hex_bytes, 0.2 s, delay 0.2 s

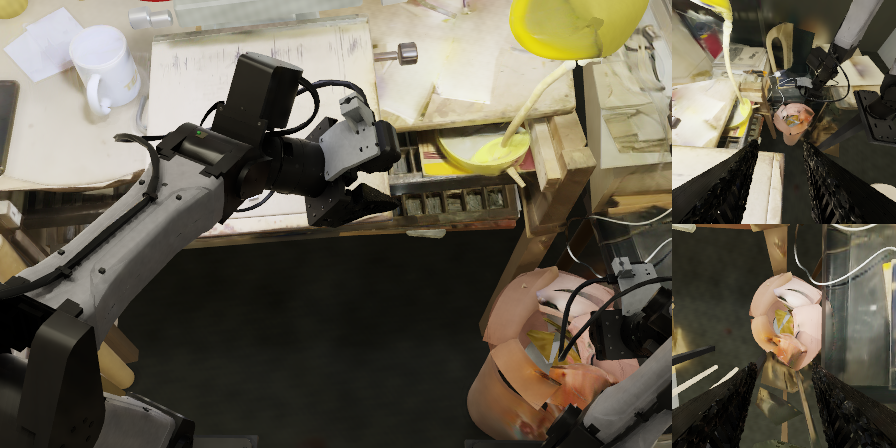R 381 969 322, -4 95 32, 100 1 7, 60. L 39 663 394, 83 54 13, 13 3 -99, 49. Camera 854, -2 89 46, 100 2 0

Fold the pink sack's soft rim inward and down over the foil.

77184791C76275B7C8B9D80080080080080080077D
